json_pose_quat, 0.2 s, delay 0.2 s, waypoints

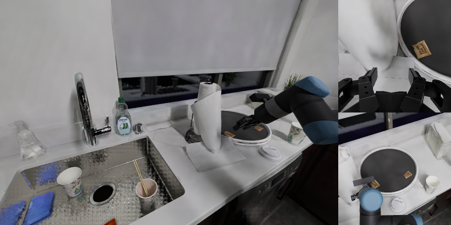R 523 33 152, 58 11 -81, 2 -99 -12, 55. Camera 149 558 465, 84 -36 -42, -37 -93 4
{"arm": {"position": [0.523, 0.033, 0.152], "rotation": [0.061, -0.951, 0.011, -0.304], "gripper": 0.055}}

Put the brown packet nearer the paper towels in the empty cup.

{"arm": {"position": [0.587, -0.059, 0.074], "rotation": [0.047, -0.920, -0.119, -0.370]}}
